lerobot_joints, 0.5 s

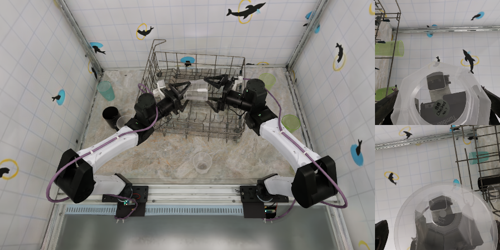R joints 23 73 53 15 -40 96, 325 -56 330, 47 88 -7, -16 0 -99, 95. L joints -37 75 48 28 14 -90, 326 15 323, 64 -77 2, -1 1 100, 71. Camera -177 -10 954, 49 4 -87, 1 -100 -4
{"right_j1.pos": 22.5, "right_j2.pos": 72.7, "right_j3.pos": 53.1, "right_j4.pos": 14.5, "right_j5.pos": -39.8, "right_j6.pos": 95.6, "right_grip.pos": 100, "left_j1.pos": -37.0, "left_j2.pos": 75.0, "left_j3.pos": 47.9, "left_j4.pos": 27.8, "left_j5.pos": 14.1, "left_j6.pos": -89.8, "left_grip.pos": 74}

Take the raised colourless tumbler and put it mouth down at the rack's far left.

{"right_j1.pos": 10.1, "right_j2.pos": 67.5, "right_j3.pos": 58.6, "right_j4.pos": -26.8, "right_j5.pos": -56.6, "right_j6.pos": 51.5, "right_grip.pos": 100, "left_j1.pos": -32.5, "left_j2.pos": 79.3, "left_j3.pos": 61.4, "left_j4.pos": 0.5, "left_j5.pos": 10.8, "left_j6.pos": -66.8, "left_grip.pos": 31}
